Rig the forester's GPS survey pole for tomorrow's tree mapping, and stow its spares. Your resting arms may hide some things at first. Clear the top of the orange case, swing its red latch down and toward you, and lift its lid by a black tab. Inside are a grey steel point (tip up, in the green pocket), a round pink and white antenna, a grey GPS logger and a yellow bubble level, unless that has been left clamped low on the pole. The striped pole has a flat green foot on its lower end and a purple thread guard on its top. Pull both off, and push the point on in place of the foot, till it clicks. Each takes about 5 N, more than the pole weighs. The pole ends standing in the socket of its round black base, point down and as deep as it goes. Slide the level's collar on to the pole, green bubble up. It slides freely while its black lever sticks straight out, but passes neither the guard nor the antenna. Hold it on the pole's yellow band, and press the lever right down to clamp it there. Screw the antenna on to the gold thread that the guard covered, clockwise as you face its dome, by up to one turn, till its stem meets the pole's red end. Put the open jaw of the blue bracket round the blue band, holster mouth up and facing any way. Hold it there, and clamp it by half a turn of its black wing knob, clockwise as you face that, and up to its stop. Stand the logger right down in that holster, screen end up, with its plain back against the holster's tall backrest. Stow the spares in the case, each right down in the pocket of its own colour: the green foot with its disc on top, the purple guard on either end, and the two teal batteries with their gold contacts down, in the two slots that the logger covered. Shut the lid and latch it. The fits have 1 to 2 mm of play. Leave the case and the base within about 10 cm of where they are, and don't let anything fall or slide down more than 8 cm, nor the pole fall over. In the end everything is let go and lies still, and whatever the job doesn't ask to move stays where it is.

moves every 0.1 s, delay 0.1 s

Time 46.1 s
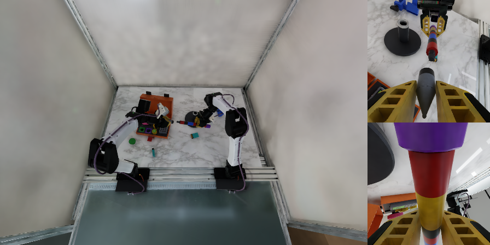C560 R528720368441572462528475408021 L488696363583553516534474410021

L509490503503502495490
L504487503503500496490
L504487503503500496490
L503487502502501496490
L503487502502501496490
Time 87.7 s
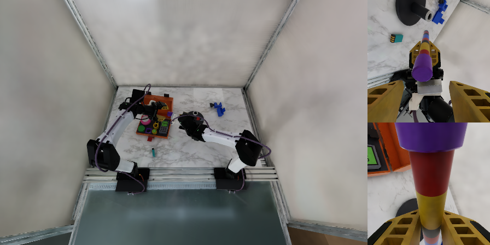C560 R505700379475550583536425556022 L482681369584550519534423554055

L503509509501497503500
L502510508500497503500
L502512508500497503500
L504514506499498503500
L504513506499498504500
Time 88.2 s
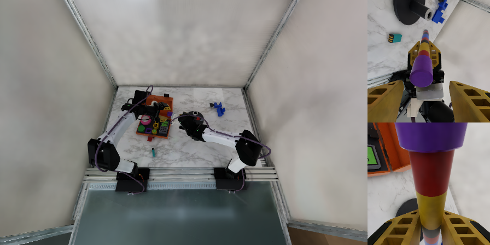C560 R505700379475550583536425556022 L486682368585550519533422554055

L501511507499497504500
L499510509499497504500
L497510509499497503500
L497510509500497503500
L497510509499497503500
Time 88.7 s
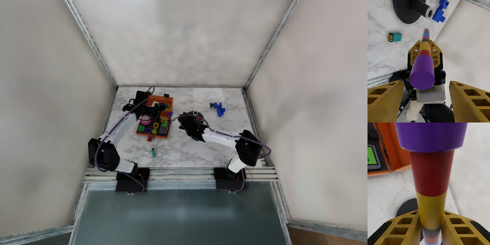C560 R505700379475550583536425556022 L487683368585550518534423554055

L497510508499497503500
L498509506499498503500
L499505504
L499502502
hold
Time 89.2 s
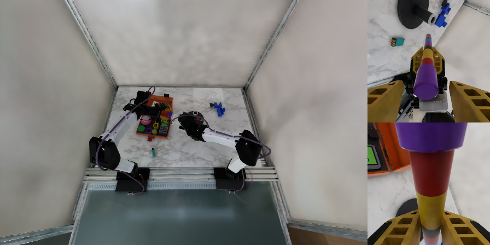C560 R505700379475550583536425556022 L486685370583552520535424555055

hold
hold
L500499499500501499495
L500499500500500499495
L501499499500501500494
L501499499500501500494
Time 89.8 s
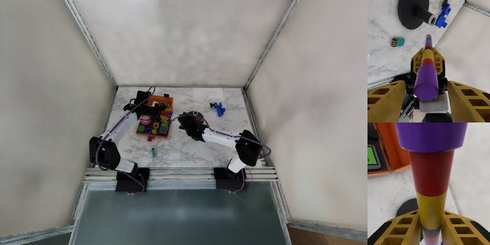C560 R505700379475550583536425556022 L486685370583553520535424555050

L501499499500501500494
L500499499500500499494
L500498499500501499494
L500498499500500499494
L501498499500501499494
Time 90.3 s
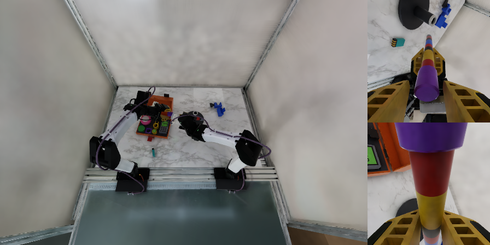C560 R505700379475550583536425556022 L486686370583553520535424555039

L501499498500501500494
L501498499500501500494
L501498499500501499494
L500498499500500500494
L500499499500500500494
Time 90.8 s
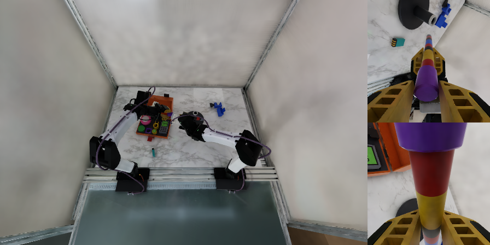C560 R505700379475550583536425556022 L486686370583553520535424555028

L500499499500500500494
L500499500500500500495
L500499500500500500495
L500499500500500500507
hold
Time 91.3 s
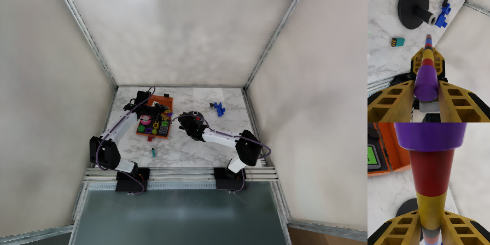C560 R505700379475550583536425556022 L486686370583553520535424555027

hold
hold
L493492493500499504500
L485485486500497509500
L480475480501499508500
L477466475504502505500
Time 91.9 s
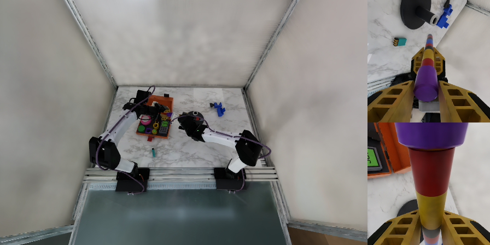C560 R505700378474549583536425556022 L486685370581555519537426556027

R506503502499502497490 L469466479504503499500
R509505502499503496490 L463469484503503495500
R506502501499502497490 L467484491499502493500
L474497495496502494500
R499498501 L488503494496503496500
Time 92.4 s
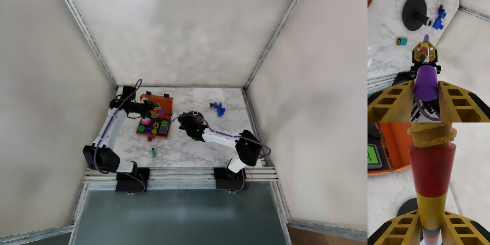C560 R505701378475551582536426557022 L472674367581554524536423553027

R498496501 L496503495496503497500
R497495501 L501502494497503498500
R497496501 L500500496498502499500
R497496501 L500501497
R497496501 L499501498
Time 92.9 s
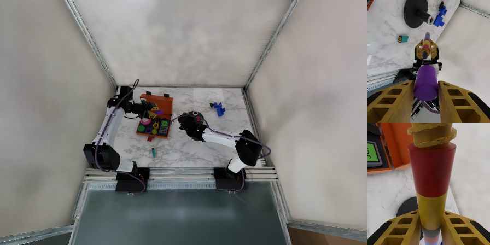C560 R506701378476551582535425557022 L470674366582553521536423553027

R497496501 L499502498
R497496501 L499502499
R497497501
R498499500
hold
